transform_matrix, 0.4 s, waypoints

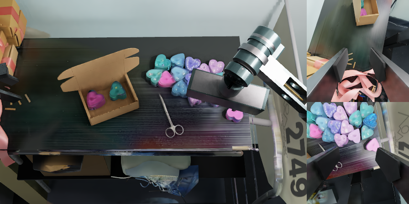R 459 -151 98, 28 -5 -96, -29 -96 -3, 63. L 482 314 122, 10 -46 -88, -97 -24 1, 38. Camera 62 3 947, 42 0 -91, -1 -100 0
right matrix: 0.914 -0.293 0.282 0.459 -0.290 -0.956 -0.054 -0.151 0.285 -0.032 -0.958 0.098; gripper: 0.063
left matrix: 0.213 -0.972 0.103 0.482 -0.855 -0.237 -0.461 0.314 0.472 0.010 -0.881 0.122; gripper: 0.038

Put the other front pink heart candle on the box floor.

right matrix: 0.873 -0.456 0.174 0.457 -0.447 -0.890 -0.089 -0.197 0.196 0.000 -0.981 0.068; gripper: 0.065
left matrix: 0.217 -0.971 0.102 0.482 -0.856 -0.239 -0.459 0.314 0.470 0.012 -0.883 0.122
